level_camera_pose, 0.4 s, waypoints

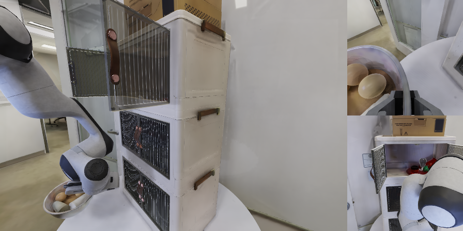R -359 467 553, -41 73 55, 89 19 42, 3. Camera 629, 0 20 98, 100 -1 0
R410617388459573555589519542003

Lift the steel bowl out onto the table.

R413637394462572558591518538000
